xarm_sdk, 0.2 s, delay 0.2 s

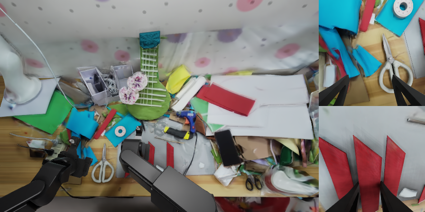R 526 -10 27, 0 -9 -100, -7 -99 9, 32. L 498 218 100, 40 -9 -91, -24 -97 0, 69. Camera 384 -88 836, 43 -1 -90, 0 -100 1
right.set_servo_cartesian([525.7, -9.9, 27.2, 175.1, -0.6, -3.9])
right.set_gripper_position(270)
left.set_servo_cartesian([497.7, 217.8, 100.1, -179.8, -24.2, -13.8])
left.set_gripper_position(589)

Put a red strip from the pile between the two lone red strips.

right.set_servo_cartesian([523.3, -6.3, 27.9, 175.5, -0.1, -3.6])
right.set_gripper_position(217)
left.set_servo_cartesian([497.5, 217.8, 99.9, -179.8, -24.2, -13.8])
left.set_gripper_position(594)
